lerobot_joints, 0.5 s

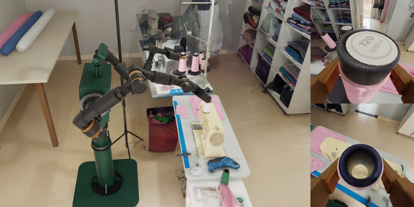R joints 42 91 105 61 1 21 -18, 703 -144 361, 66 27 -70, 38 -92 0, 40. L joints -142 -115 78 -118 27 86 17, 662 495 353, 92 17 -35, 18 -98 0, 49. Camera 240 -1540 1310, 8 82 -56, 100 -10 0
{"right_j1.pos": 41.7, "right_j2.pos": 91.0, "right_j3.pos": 105.2, "right_j4.pos": 61.4, "right_j5.pos": 1.3, "right_j6.pos": 21.5, "right_j7.pos": -18.5, "right_grip.pos": 55, "left_j1.pos": -142.2, "left_j2.pos": -115.0, "left_j3.pos": 78.5, "left_j4.pos": -117.8, "left_j5.pos": 26.8, "left_j6.pos": 86.0, "left_j7.pos": 16.9, "left_grip.pos": 68}

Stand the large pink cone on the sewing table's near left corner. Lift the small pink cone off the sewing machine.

{"right_j1.pos": 43.1, "right_j2.pos": 92.2, "right_j3.pos": 104.8, "right_j4.pos": 60.2, "right_j5.pos": 1.7, "right_j6.pos": 23.5, "right_j7.pos": -17.2, "right_grip.pos": 40, "left_j1.pos": -142.9, "left_j2.pos": -117.5, "left_j3.pos": 81.0, "left_j4.pos": -118.0, "left_j5.pos": 30.4, "left_j6.pos": 86.4, "left_j7.pos": 15.8, "left_grip.pos": 50}
